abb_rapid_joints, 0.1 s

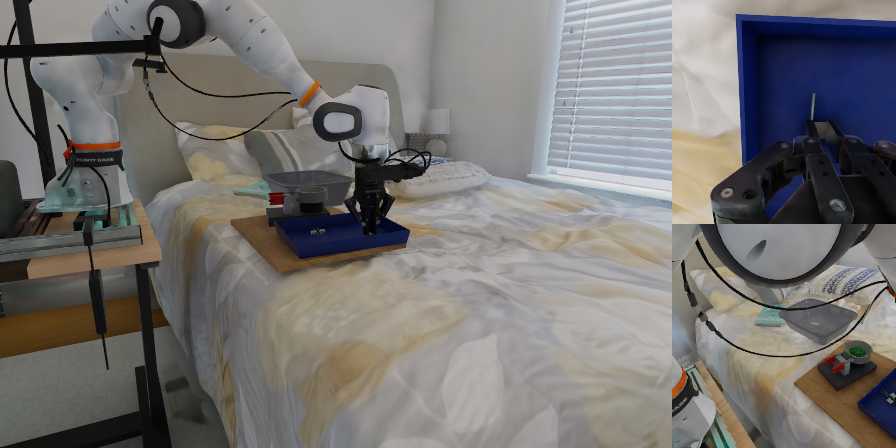R joints -42 57 16 -82 -17 136 -113, 629 -345 48, 2 1 -100, -100 -3 -2, 16. Camera 164 -1309 344, 35 90 -25, 93 -36 0
MoveAbsJ [-41.9,56.7,15.7,-81.6,-17.4,136.5,-112.8], vmax, fine, tool0;
g_MoveTo 15.6;

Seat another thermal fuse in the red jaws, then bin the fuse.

MoveAbsJ [-42.8,52.5,16.3,-86.1,-16.9,136.6,-112.5], vmax, fine, tool0;
g_MoveTo 0.0;
